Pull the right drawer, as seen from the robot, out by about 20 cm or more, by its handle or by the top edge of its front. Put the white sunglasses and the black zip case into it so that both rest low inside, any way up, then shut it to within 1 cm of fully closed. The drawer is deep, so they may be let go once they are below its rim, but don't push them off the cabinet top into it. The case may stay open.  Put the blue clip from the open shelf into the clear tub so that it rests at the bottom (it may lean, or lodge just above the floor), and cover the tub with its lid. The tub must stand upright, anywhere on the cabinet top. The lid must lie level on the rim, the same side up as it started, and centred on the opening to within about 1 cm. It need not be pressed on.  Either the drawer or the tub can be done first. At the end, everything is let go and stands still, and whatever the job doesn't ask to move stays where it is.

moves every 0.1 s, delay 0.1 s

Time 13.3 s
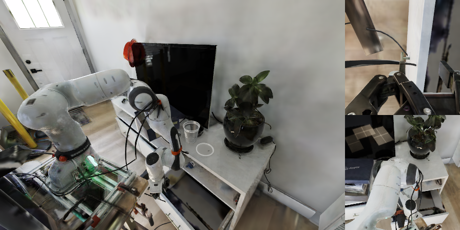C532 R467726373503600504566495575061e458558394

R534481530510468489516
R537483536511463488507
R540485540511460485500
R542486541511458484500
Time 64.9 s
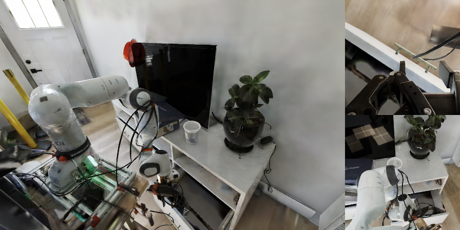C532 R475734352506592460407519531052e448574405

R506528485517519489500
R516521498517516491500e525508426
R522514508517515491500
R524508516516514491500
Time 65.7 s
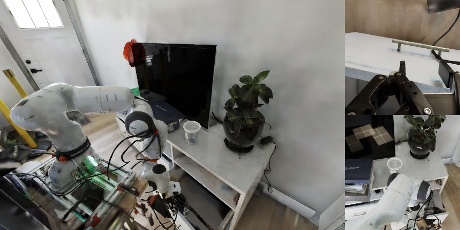C532 R481742354509599487425516564052e460577372

R559497553519511495500
R564497557519511497500
R566497558519510498500
R565497557517511499500
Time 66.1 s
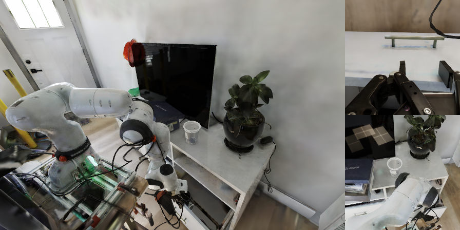C532 R494742367509600503433504574052e461576364

R564497555515512500500
R561498553512513500500
R559500552510514499500
R549502545509514498500
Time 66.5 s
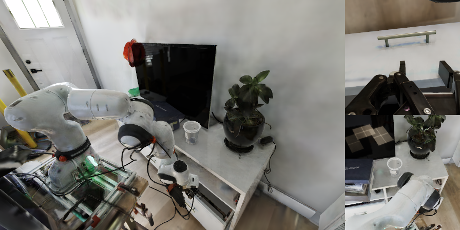C532 R509740382507599514441492580052e460576363

R539504539508514497500
R527505528507512497500
R517506517505509497500
R509507508503506498500
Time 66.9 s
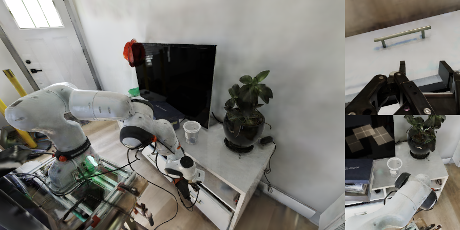C532 R517739391510598519449488585052e460579365

R507507506503505498500
R503503502503504498500
R499498498502504498500
R490488488502503498500
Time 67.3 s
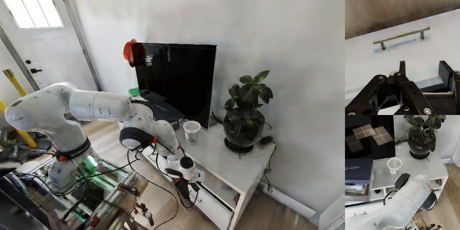C532 R517739391510597520450487586052e460579364

R480480478502502498500
R469472471
R462465466
R464464470
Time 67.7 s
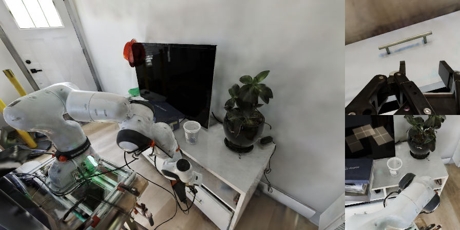C532 R512736384512597520453488587052e460575357

R467465476
R476472487
R484479495
R491485501
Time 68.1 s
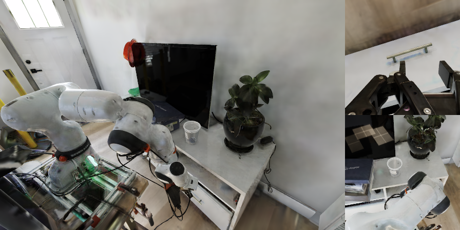C532 R505730377511597521454486587052e461569349

R495489502
R497492501
R498493500
R498494499
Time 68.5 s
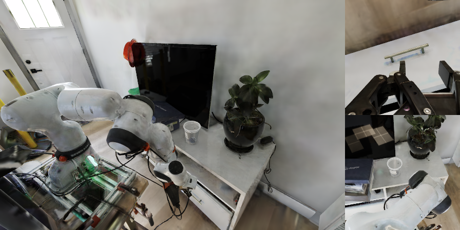C532 R504729378512597521452486587052e462566348

R499496499
R499497498
hold
hold
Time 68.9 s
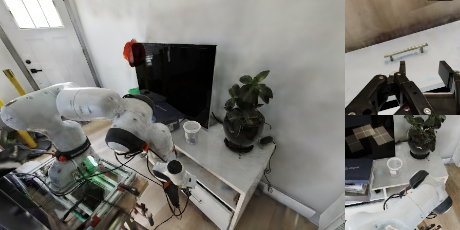C532 R504727378512597522451487586052e462565347

hold
hold
hold
hold
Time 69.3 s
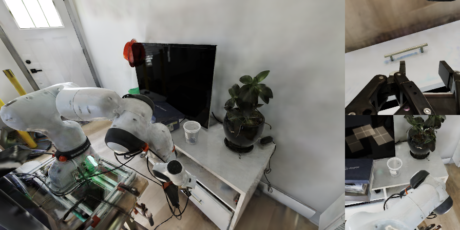C532 R504727378512597522452486586052e461565347

hold
hold
hold
hold
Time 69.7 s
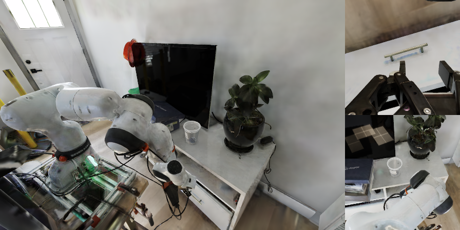C532 R504727378512597522452486587052e461565347

hold
hold
hold
hold
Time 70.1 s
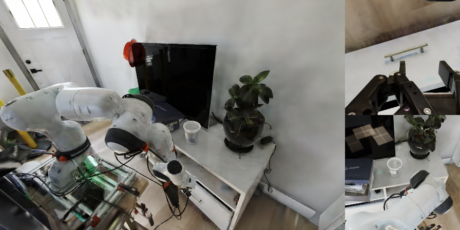C532 R504727378512597522452486587052e461565347

hold
hold
hold
hold
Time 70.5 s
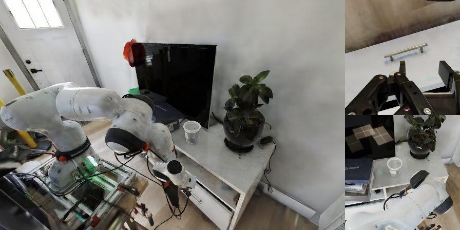C532 R503727378512597522452486587052e462565347

hold
R501501499
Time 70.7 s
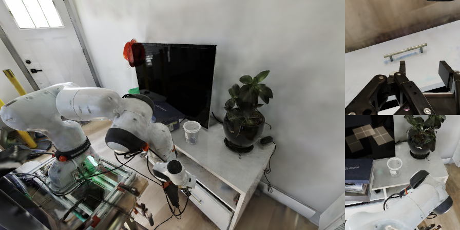C532 R503727378512597522452486586052e462565347

done
